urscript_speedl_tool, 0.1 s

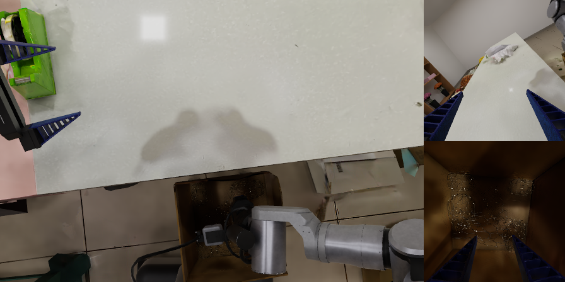R 88 1090 -94, -20 98 1, -21 -5 98, 56. L -210 631 146, 96 0 27, 23 49 -84, 103. Camera 849, 2 100 9, 100 -2 0

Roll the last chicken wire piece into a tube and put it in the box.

speedl(in_tool([-0.005, 0.000, 0.030, 0.00, 0.00, 0.00]), a=5) # right
rq_move(218) # right
speedl(in_tool([0.000, 0.000, 0.000, 0.00, 0.00, 0.00]), a=5) # left
rq_move(0) # left
